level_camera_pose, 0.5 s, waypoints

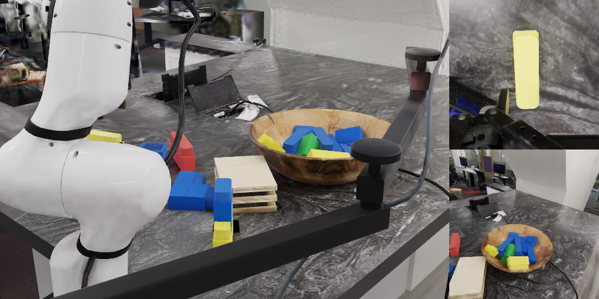R -288 454 1383, 0 100 0, 45 0 89, 88. Camera 558, 0 37 93, 100 1 0
R428614596500600500545500589088

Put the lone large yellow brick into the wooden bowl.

R423625591500600500541500591062
